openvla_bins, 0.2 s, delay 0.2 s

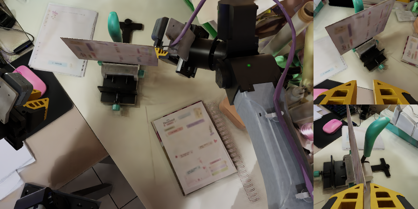R 9 -124 582, -77 -25 58, 31 -95 -1, 3. L -225 -10 519, 53 -46 71, 76 63 -16, 14. Camera 758, 0 -23 -97

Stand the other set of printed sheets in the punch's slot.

128 128 128 128 128 128 0 128 128 128 128 128 128 38
